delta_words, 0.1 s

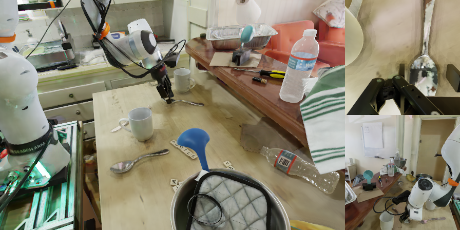R -32 475 814, 34 94 -11, -14 -7 -99, 63. Camera 496, -3 57 82, 100 5 0

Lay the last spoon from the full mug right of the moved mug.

R left 1 away 1 cw 1 open 1
